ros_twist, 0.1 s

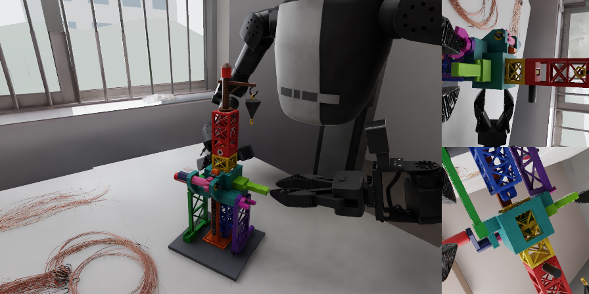R 361 -96 129, 74 64 19, 11 -40 91, 45. L 321 130 189, 36 -90 -24, -93 -38 1, 36. Camera 712 435 479, -57 -73 -38, -79 61 1

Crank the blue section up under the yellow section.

right_twist: {linear: {x: 0.072, y: -0.060, z: 0.046}, angular: {x: -0.79, y: -0.92, z: 0.24}}
right_gripper: {position: 0.044}
left_twist: {linear: {x: 0.000, y: 0.000, z: 0.000}, angular: {x: 0.00, y: 0.00, z: 0.00}}
left_gripper: {position: 0.036}
